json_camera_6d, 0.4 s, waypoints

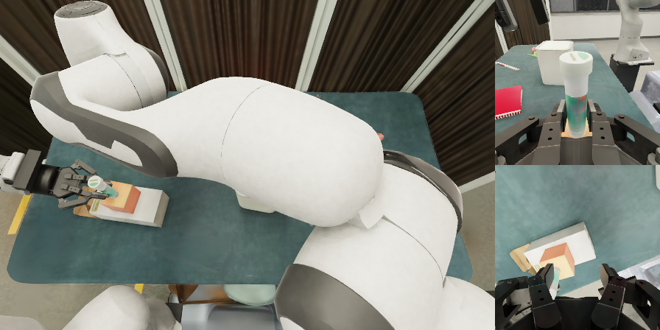R -271 -29 639, -11 58 80, 86 46 -21, 58. L -381 63 698, 94 20 27, -9 92 -39, 23. Camera 863, 0 -39 -92
{"right": {"position": [-0.271, -0.029, 0.639], "rotation": [0.493, -0.670, 0.555, 0.862, 0.460, -0.211], "gripper": 0.058}, "left": {"position": [-0.381, 0.063, 0.698], "rotation": [0.329, -0.344, -0.880, -0.086, 0.917, -0.390], "gripper": 0.023}}

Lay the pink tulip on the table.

{"right": {"position": [-0.111, -0.059, 0.698], "rotation": [0.533, -0.679, 0.505, 0.840, 0.494, -0.222], "gripper": 0.058}, "left": {"position": [-0.381, 0.063, 0.698], "rotation": [0.329, -0.344, -0.879, -0.085, 0.917, -0.390], "gripper": 0.000}}
